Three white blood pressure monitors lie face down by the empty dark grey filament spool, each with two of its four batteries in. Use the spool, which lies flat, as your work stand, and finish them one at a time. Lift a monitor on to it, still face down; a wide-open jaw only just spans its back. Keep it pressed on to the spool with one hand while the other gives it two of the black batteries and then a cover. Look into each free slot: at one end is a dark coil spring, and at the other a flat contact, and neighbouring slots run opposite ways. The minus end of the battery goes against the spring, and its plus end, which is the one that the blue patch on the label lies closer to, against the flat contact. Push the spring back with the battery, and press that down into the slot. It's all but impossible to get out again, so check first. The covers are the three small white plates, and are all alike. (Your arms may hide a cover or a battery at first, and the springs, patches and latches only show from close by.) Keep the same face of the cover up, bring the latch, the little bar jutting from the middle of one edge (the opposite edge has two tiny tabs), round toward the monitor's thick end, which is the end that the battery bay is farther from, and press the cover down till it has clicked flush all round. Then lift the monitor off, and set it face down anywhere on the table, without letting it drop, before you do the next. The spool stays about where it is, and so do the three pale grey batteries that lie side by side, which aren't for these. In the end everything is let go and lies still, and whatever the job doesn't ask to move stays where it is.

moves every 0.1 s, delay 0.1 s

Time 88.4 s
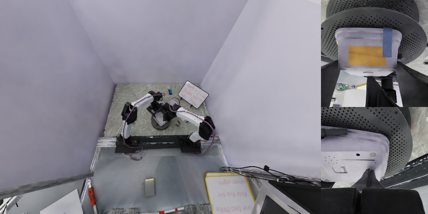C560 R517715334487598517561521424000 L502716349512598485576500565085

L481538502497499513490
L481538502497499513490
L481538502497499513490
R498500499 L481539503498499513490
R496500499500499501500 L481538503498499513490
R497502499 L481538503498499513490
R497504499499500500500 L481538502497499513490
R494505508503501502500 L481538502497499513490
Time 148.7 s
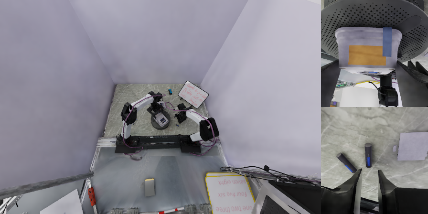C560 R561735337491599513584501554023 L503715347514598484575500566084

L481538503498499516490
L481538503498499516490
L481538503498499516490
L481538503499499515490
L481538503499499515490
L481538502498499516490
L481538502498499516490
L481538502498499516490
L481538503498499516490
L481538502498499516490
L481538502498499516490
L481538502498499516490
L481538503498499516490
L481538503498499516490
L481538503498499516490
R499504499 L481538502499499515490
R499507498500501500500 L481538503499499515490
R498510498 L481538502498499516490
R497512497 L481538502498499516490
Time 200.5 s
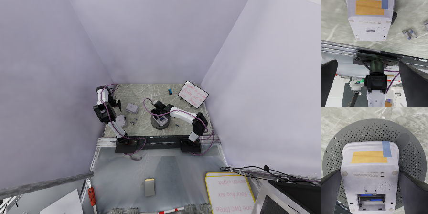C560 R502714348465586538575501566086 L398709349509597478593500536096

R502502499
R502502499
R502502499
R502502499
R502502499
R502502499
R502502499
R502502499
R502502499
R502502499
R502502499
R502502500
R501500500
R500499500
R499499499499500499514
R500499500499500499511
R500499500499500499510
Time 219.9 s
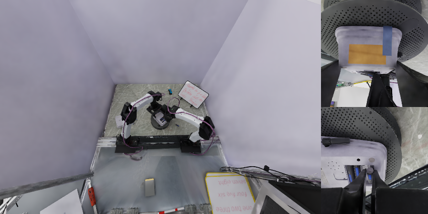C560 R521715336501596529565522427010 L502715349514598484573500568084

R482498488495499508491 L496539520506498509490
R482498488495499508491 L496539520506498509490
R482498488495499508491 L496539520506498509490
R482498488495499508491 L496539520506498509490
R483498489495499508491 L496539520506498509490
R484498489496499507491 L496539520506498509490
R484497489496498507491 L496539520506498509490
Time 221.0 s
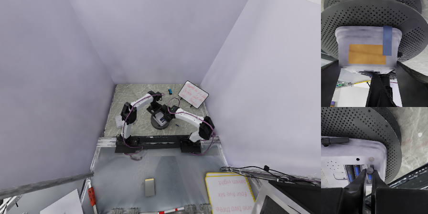C560 R521715336501596528564521426009 L502715349514598484573500568084

R485503489486495512491 L497538521506497508490
R486505489485494512491 L497538521506497508490
R488507489484494512491 L497538521506497508490
R489509488484493511491 L497538521506497508490
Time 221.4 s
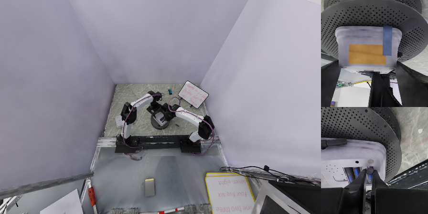C560 R521716336496598520562518424009 L502715349514598484574500568084

R490509488487494509491 L497538521506497508490
R490510488489494507491 L497538521506497508490
R495509492494495504491 L494539517505498510490
R501508495497497502491 L490540514503499511490
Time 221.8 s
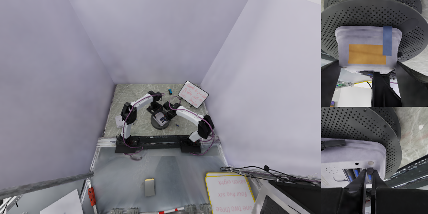C560 R521716336491599514562516424010 L502715349514598484574500568084

R506507498499498500491 L485540508501499513490
R510506502502499499491 L480540501498500516490
R510506502502499498514 L480540502498500516490
R510506501502500498509 L481540502498500516490
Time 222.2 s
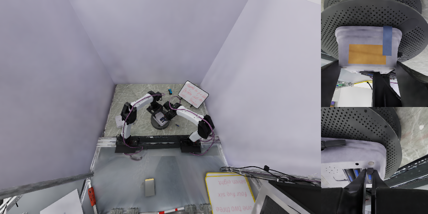C560 R521716336489599514563517424010 L502715349514598484574500568084

R509506500501499497508 L480540502498500515490
R512506499501500496500 L481540502498500515490
R512506500501500496500 L481540502498500516490
R512506500501500495500 L481540502498500516490
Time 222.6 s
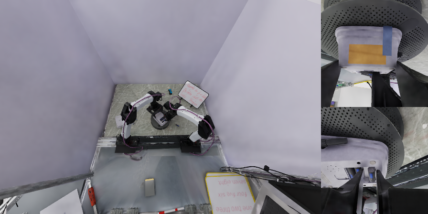C560 R520716336487598514563519424018 L502715349514598484574500568084

R512506499501500495500 L481540502498500515490
R511500498500500495500 L480540502498500515490
R510495497500500495500 L480540502498500516490
R510492497500500495500 L481540502498500516490
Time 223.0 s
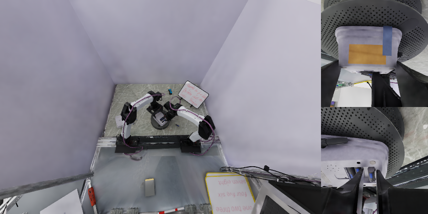C560 R520716336486598514563520425018 L502715349514598484574500568084

R506489500502498498500 L481540502498500515490
R504487501504497501500 L480540502498500515490
R499484505507496505500 L480540502498500515490
R499484505507497505500 L481540502498500515490
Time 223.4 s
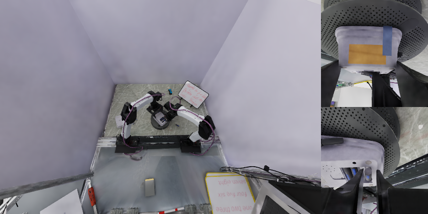C560 R521716335487598514564519426018 L502715349514598484574500568084

R497488505506498504500 L481540502498500516490
R496493504503499502500 L481540502498500516490
R497497504 L481540502498500515490
R498499503501500500500 L480540502498500515490
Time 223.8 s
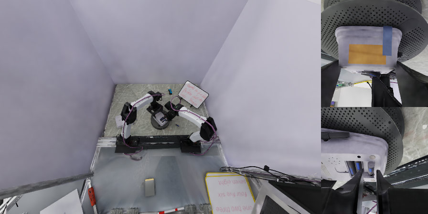C560 R520714336484597517565523428018 L502715349514598484574500568084

R498499503 L480540502498500515490
R499499503 L481540502498500516490
R499499503 L481540502498500516490
R499499503 L481540502498500515490
R499499503 L480540502498500515490
R499499503 L480540502498500516490
R499499503 L481540502498500516490
R499498502 L481540502498500516490
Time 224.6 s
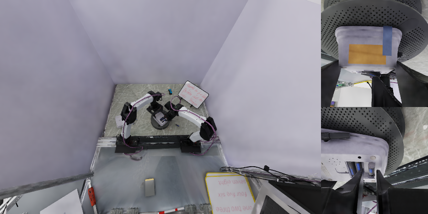C560 R520714336484597517565523428018 L502715349514598484574500568084

R499497502 L481540502498500515490
R499497502 L480540502498500515490
R499497502 L480540502498500516490
R499497503 L481540502498500516490
R499497503 L481540502498500515490
R499497503 L481540502498500515490
R499498502 L480540502498500516490
L481540502498500516490
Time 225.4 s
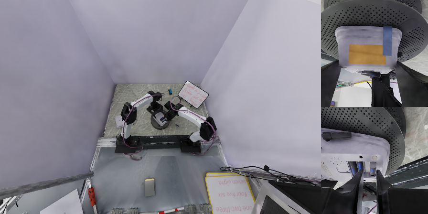C560 R520713336484597517565524428018 L502715349514598484574500568084

L481540502498500515490
L481540502498500515490
R501500500500500500489 L480540502498500516490
R500500500500500500489 L481540502498500516490
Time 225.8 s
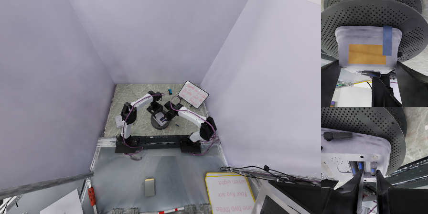C560 R520713337484597518565524428016 L502715349514598484574500568084

R500500500500500500493 L481540502498500515490
L480540502498500516490
L480540502498500516490
L481540502498500516490
R500502499499501499500 L481540502498500515490
R500504499 L481540502498500515490
R501506499498501498500 L480540502498500516490
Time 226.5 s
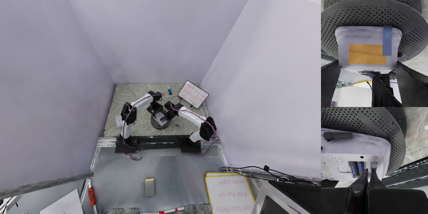C560 R520713337484597518565524428005 L502715349514598484574500568084

R501507499498501497500 L481540502498500516490
R501508499498501497500 L481540502498500515490
R502510498497501497500 L481540502498500515490
R503511498497501497500 L480540502498500516490
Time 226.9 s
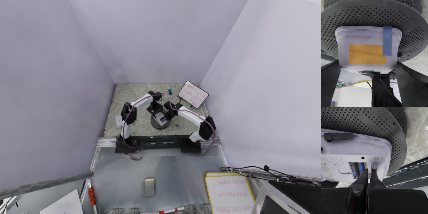C560 R519714337484597517566523428005 L502715349514598484574500568084

R504512497497501496500 L481540502498500516490
R504512497497501496500 L481540502498500515490
R504512497497501496500 L481540502498500515490
R506511495497501496500 L480540502498500516490
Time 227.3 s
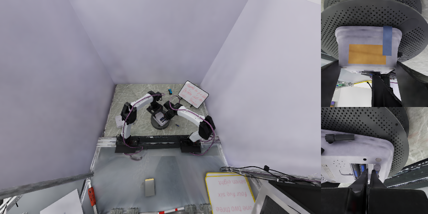C560 R519715338485597517566523428005 L502715349514598484574500568084

R506508494497501497500 L481540502498500516490
R507507493497501497500 L481540502498500515490
R507507493497501497500 L481540502498500515490
R506506493497501497500 L480540502498500515490
R505506494497501498500 L481540502498500516490
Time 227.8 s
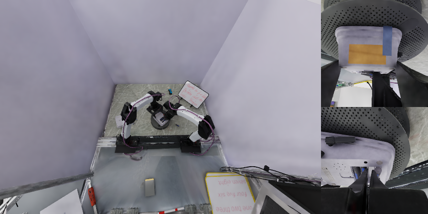C560 R519715338485597517565523428005 L502715349514598484574500568084

R505505494498501498500 L481540502498500516490
R505505494498500498500 L481540502498500516490
R505504494498500498500 L480540502498500515490
R505503494497499497500 L480540502498500515490
